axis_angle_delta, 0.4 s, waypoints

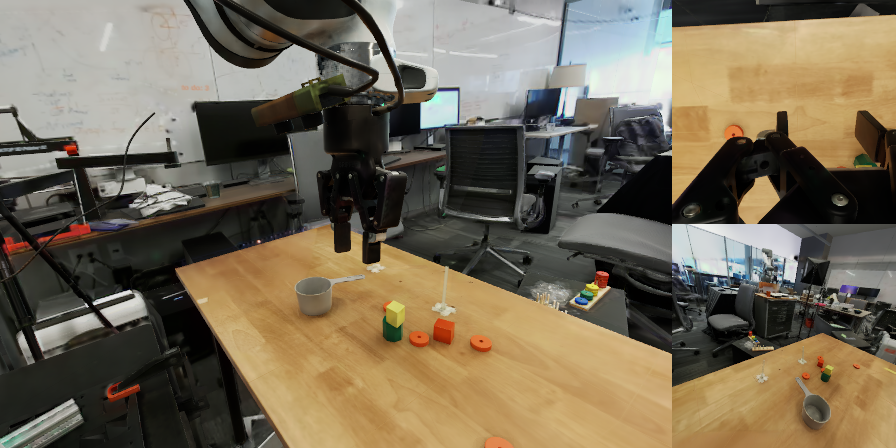R 425 -54 270, -12 -9 -99, 0 100 -9, 56. Camera 209 -355 429, 51 80 -32, 83 -55 -6

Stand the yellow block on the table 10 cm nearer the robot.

position: 12.7 6.9 -9.8; rotation: 0.41 -0.42 0.81 10.7; gripper: 5.6
